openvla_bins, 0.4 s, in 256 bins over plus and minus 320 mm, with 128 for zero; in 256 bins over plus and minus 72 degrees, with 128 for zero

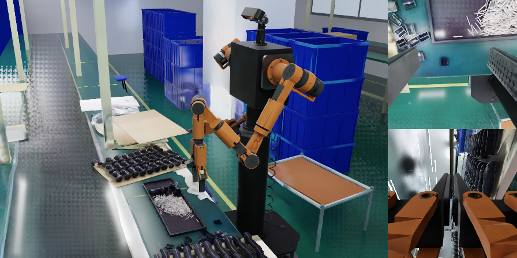R -27 13 2304, -81 19 -55, -5 92 38, 2. L 18 227 1555, 1 93 36, -30 -34 89, 73. Camera 915, 0 -94 -34

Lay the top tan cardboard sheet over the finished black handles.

142 127 96 123 137 127 0 128 128 128 128 128 128 255
